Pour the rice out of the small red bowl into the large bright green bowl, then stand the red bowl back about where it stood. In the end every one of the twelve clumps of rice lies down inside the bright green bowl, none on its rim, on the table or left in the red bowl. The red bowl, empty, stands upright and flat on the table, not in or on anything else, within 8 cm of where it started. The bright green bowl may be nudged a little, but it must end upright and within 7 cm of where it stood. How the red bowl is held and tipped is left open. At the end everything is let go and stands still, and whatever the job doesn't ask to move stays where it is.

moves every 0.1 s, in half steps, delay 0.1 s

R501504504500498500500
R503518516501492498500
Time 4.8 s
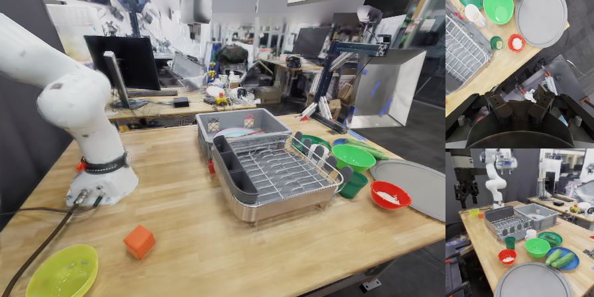C533 R629538320502600495591497460085

R505538534503482497500
R508564554504468495500
R510592572506456494500
R510618584507442492500
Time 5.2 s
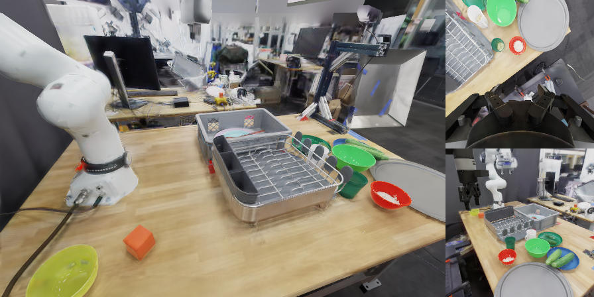C533 R630542324503600497594496465085

R509642593508432490500
R509660593507424487500
R507676587507418486500
R505684576506414483500
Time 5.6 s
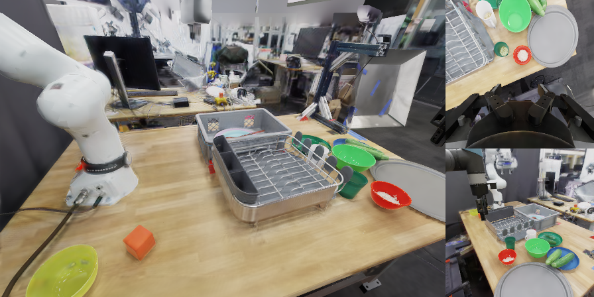C533 R632556336507600502599493491085

R501686562507412481500
R499684544506412479500
R496676528506412479500
R496664511504416478500
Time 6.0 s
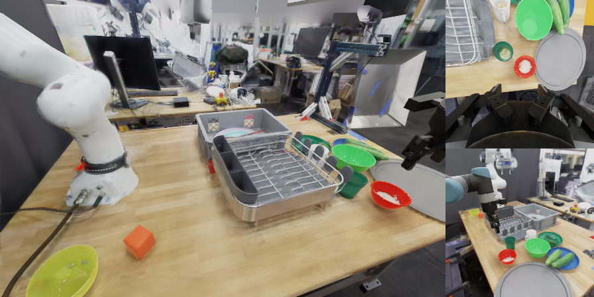C533 R632578345512599509595485526085

R496646499501422479500
R496628488501430479500
R496606482500440481500
R497586480499452485500
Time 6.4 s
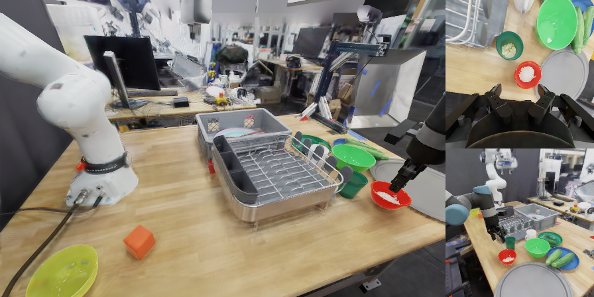C533 R632595347517597516580477555085

R497562480500464489500
R498542482498476493500
R498526487499486496500
R500516489499492497500
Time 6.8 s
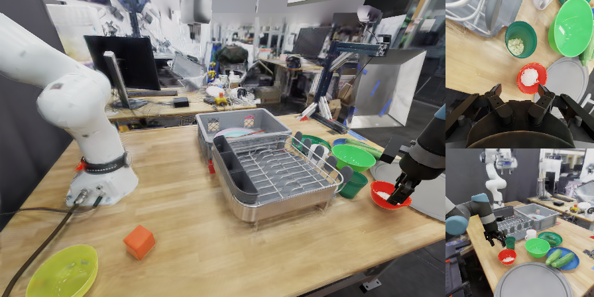C533 R632603346519596520569472567085

R499510491
R499508491
R499506491
R498504493
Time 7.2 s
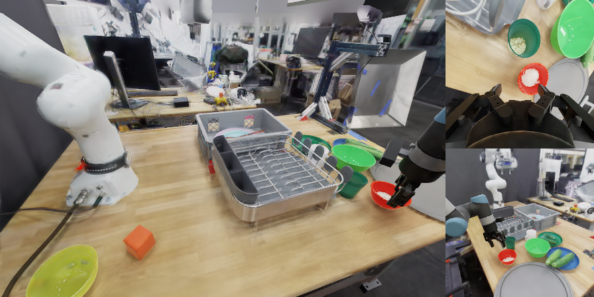C533 R632604345519596520567472569085

R499502496
hold
hold
hold
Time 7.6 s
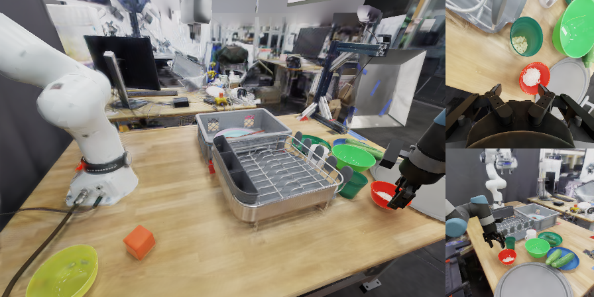C533 R632605344519596520567472569085

hold
R501508504500502500460
R502518505500502500460
R504528508500502500460
R505534510500500500460
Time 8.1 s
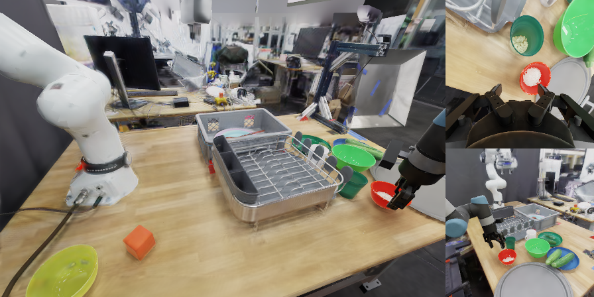C533 R632606344519596519567473569077

R505536510500500500460
R507538511500500500473
R507538509500500500483
R507540509500500500485
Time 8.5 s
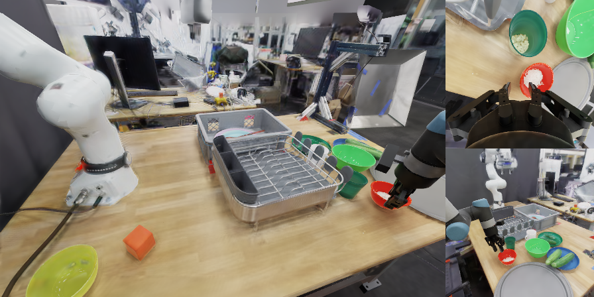C533 R632610345519596519567473569036

R507538509
R507536509
R506530506
R506524506
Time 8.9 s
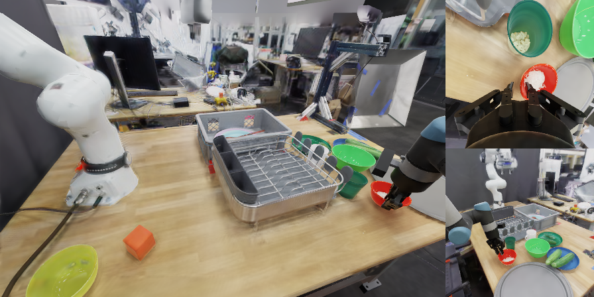C533 R633614346520596519567473569028

R504518506502500501472
R505512504502500501472
R503508503502500501472
R504506501500500500473
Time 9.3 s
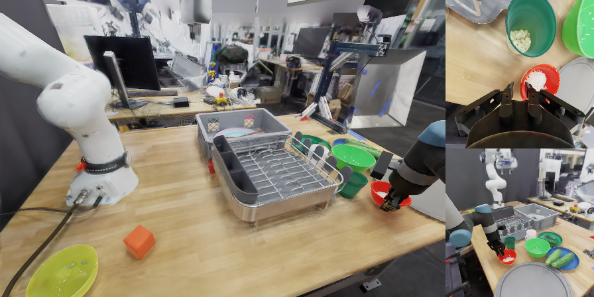C533 R633617347519596519567472569027

R502504501500500500488
R502502501500500500494
R502490501500500500494
R502478501500500500494
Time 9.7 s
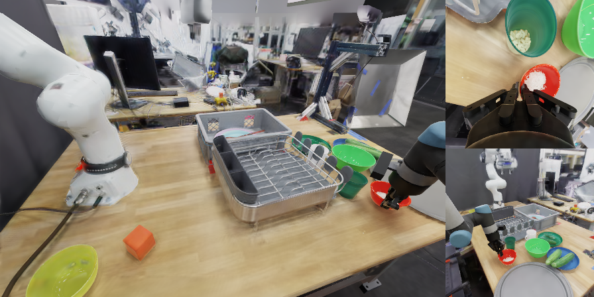C533 R633617347519596520567472569006

R502466501
R502458501
R501450503
R501448504
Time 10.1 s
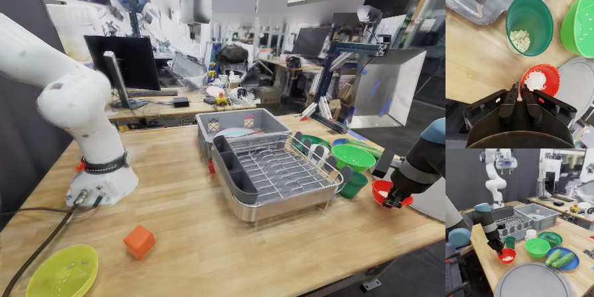C533 R633615346519596519567473569006

R502446505
R502444507
R502444507
R502444507
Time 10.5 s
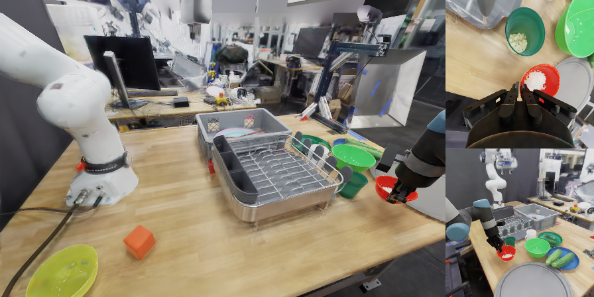C533 R633609346519596519567473569006

R502444507
R502444507
R500444506
R500444506
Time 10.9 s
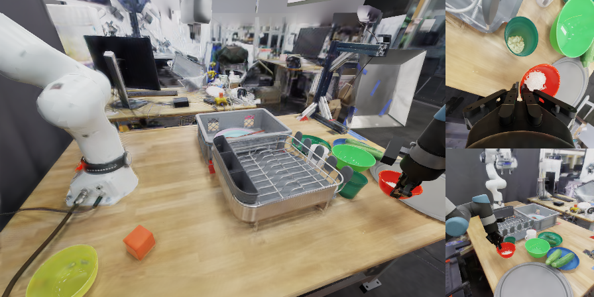C533 R634603346519596519567473569006

R500444506
R500442506
R500442506
R500442506
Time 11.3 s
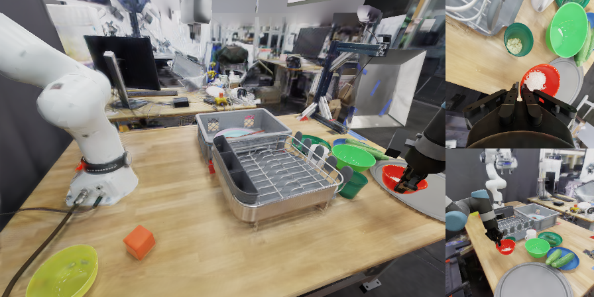C533 R634597346519596519567473569006

R500454506
R500466506
R500478506
R500486506
